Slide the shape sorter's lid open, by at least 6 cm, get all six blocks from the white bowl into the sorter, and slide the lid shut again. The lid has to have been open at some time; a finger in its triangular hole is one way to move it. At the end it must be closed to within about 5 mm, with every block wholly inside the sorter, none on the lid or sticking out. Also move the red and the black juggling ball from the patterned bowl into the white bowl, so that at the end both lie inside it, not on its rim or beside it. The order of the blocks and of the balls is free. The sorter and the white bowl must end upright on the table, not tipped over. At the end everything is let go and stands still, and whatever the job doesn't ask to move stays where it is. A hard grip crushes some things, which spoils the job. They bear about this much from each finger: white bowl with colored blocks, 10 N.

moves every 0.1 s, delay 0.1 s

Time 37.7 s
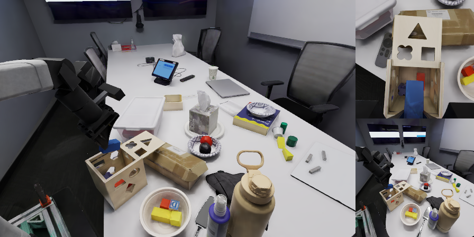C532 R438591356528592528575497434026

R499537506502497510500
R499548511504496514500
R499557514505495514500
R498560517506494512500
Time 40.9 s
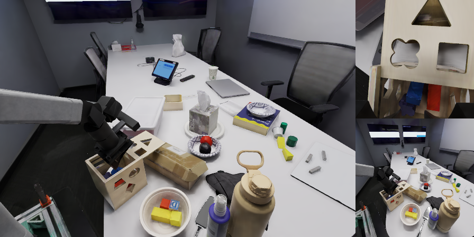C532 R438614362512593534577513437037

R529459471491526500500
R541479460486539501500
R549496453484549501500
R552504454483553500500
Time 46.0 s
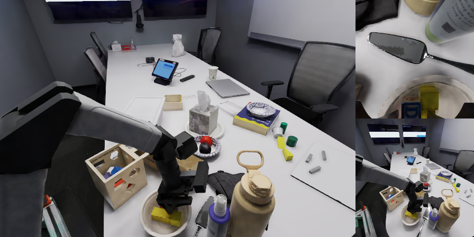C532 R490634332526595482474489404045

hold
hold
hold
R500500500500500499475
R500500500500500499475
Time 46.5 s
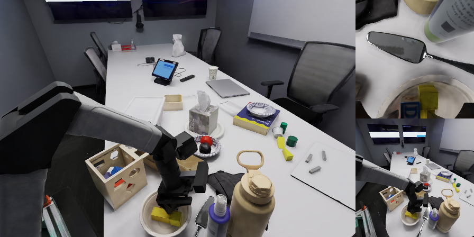C532 R489635331526595482474489404039

R501500501500500499487
R502499501500500499493
R503498501500500499493
R503498501500500499493
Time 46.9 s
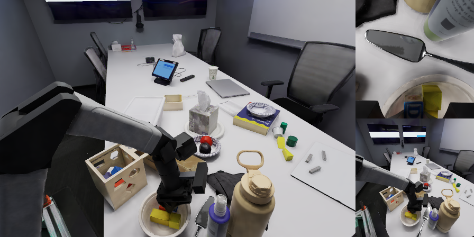C532 R489635331526595482474488404027

R503488501
R503477501
R502455502
R502435503
R490421508503488496490
R476418511504475496490
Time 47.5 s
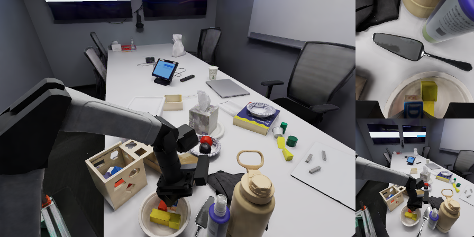C532 R490622333527595483476489403027

R457426514504463497504
R448435518503457498500
R440452522503456499500
R434464524503457499500
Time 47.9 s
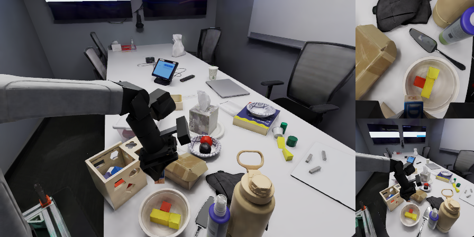C532 R476601340536593500515494401026

R429480525503461500500
R427493524502465500500
R434499521501471500500
R442499520502475500500
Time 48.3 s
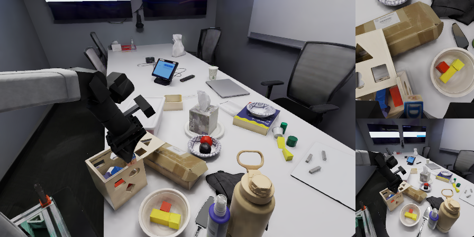C532 R455597348534593515550495414026

R458497517504482499500
R469495514505486499500
R483494509505492499500
R491494506505496499500
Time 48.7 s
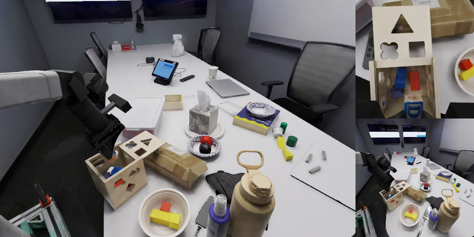C532 R440598354530593521568495426026

R497494504504498499500
R499494502504499500500
R500494502503499500500
R500494501503499500500
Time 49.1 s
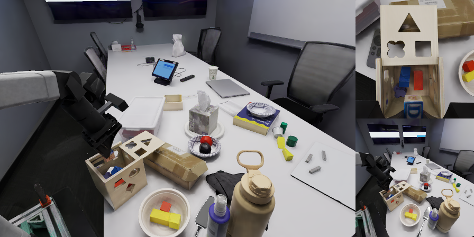C532 R438598354529593523569496428026

R500493501503499500500
R500494501503500500500
R500494502503500500500
R501495501
R501497501
hold
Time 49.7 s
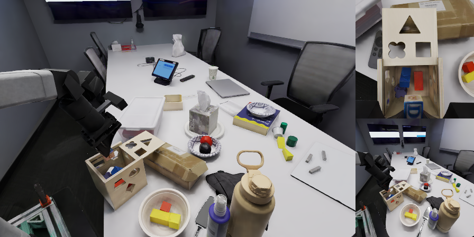C532 R438597355530592525570497428026

hold
hold
R505509502498502497500
R509519502496505494500
R516538503492510489500
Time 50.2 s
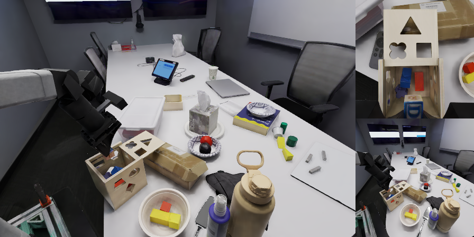C532 R439597355531592526569497428026

R524557501487515485500
R523565501486515485500
R522561501489514486500
R516543503496510489500
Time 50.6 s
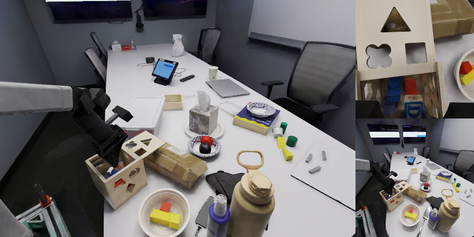C532 R443612355541591511562481424026

R511530505500507492500
R507518504501504494500
R505512503500503496500
R503510500499502497500
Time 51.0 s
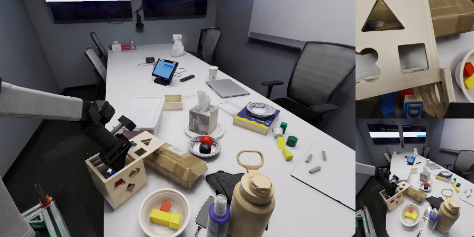C532 R446620356547588509556477421026

R502509497498502498500
R501510495497502498500
R501509495496502498500
R501508495496502498500
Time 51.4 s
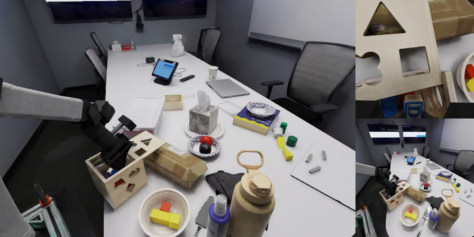C532 R447621357548587509556477420026

R501505496497501499500
R501502497
R500500498
hold
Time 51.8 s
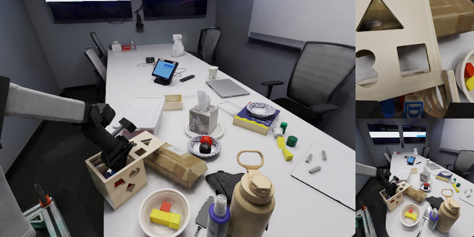C532 R447622356549587506555475420026

hold
hold
R499500499500500500514
R499500499500500500513
R500500499500500500510
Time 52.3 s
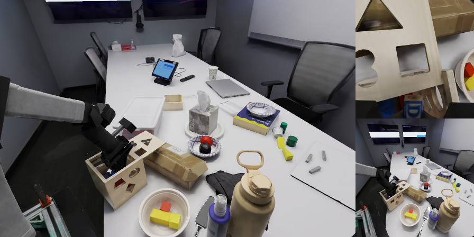C532 R447622356550587506554474420042

hold
hold
hold
hold
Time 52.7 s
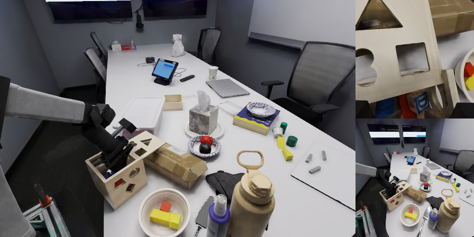C532 R447623355550587506554474420037

R500490500
R500480500
R500459501
R501438506
R507422503505498500500
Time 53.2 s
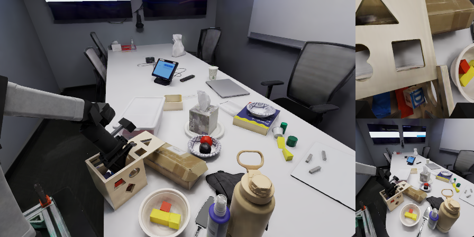C532 R447619354549587503555472421037

R513419493504497501500
R526440472503483509500
R538463456501469516500
R544490448502459520500
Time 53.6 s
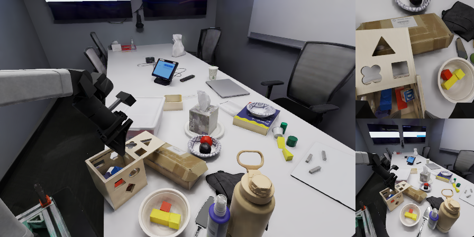C532 R454596353547587512558480421037

R542507453504451521500
R536526465506451519500
R535535475509455516500
R532543483509461512500
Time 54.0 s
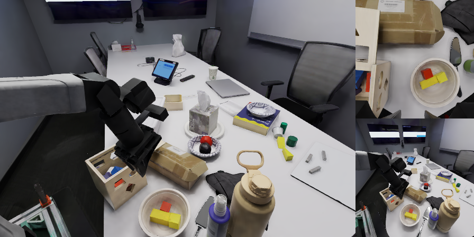C532 R470598332523595522580495440037

R530546487510465509500
R526538492510472505500
R524529496510477503500
R519517501509483500500
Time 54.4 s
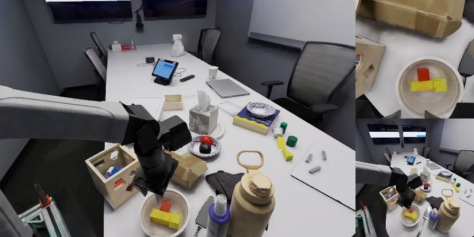C532 R478613324502596529592509463037

R515509504508487499500
R511502507507491497500
R509499508506494497500
R508498508505496498500
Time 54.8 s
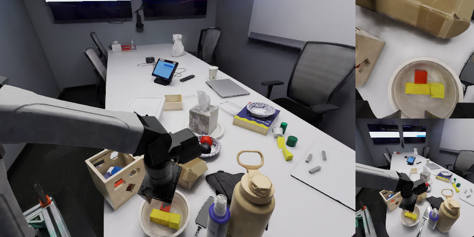C532 R480617323497595532596512473037

R508498507505497498500
R507498506504498498500
R507498506504498499500
R507498505503499499500
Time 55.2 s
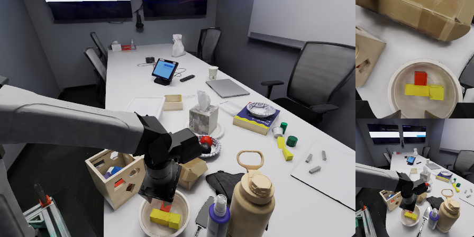C532 R481617324497594534596512476037

R506498504503499499500
R505498503
R502498502
hold
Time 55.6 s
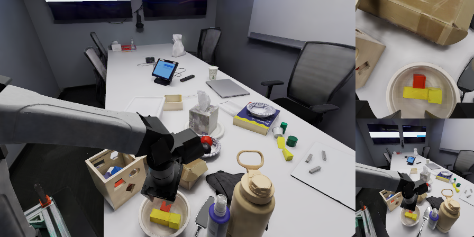C532 R482617325497593536597512477037

hold
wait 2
R503507504500501500506
R506515509501501499506
R510528517502501499500
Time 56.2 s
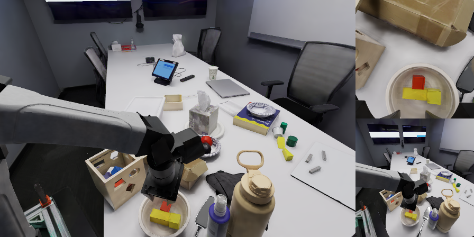C532 R483618325498593537597511477043

R511538522503502500500
R504542520503502501500
R498541515502502501500
R494535508
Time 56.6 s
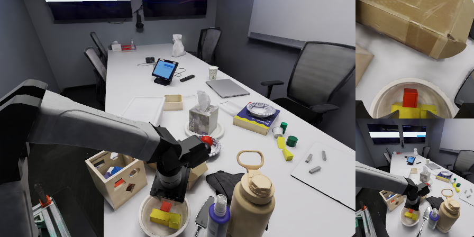C532 R487629331498592539597511477043

R494530506
R494525504
R493522503
R493516501
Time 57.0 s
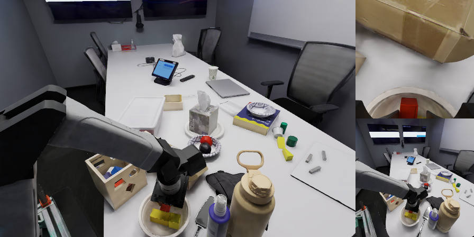C532 R487636332500592540597510477043

R492511500
R492508499
R491507499499501503500
R490507498499501503500
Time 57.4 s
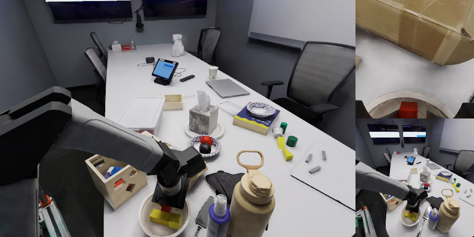C532 R487637333501591541597509477043

R489507498499501504500
R490506498499501503500
R493504499
R496502499
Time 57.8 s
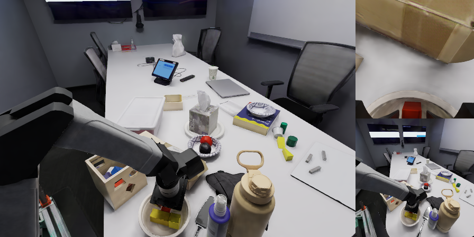C532 R485638332499592540596511476043

hold
hold
hold
R500500500500500500477
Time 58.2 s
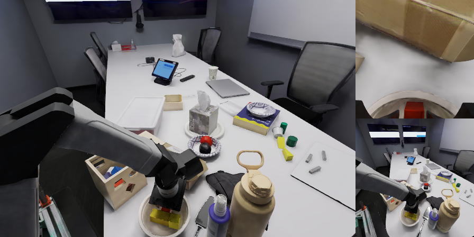C532 R484638332499592540596512476043

R500500500500500500477
R501500500500500500489
R501500500499500500494
R501500500499500500494
